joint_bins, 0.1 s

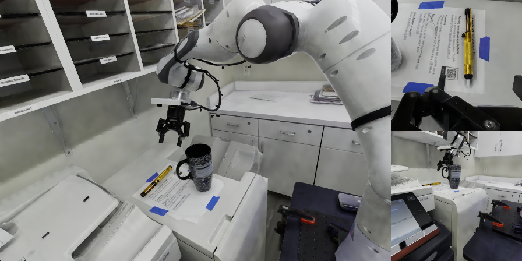R joints -21 38 -3 -83 37 102 51, 650 -129 105, 0 62 -79, 100 -1 -1, 88. Camera 177 402 513, 48 -75 -46, -87 -47 -13

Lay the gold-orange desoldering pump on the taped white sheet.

128 128 128 128 128 128 128 255
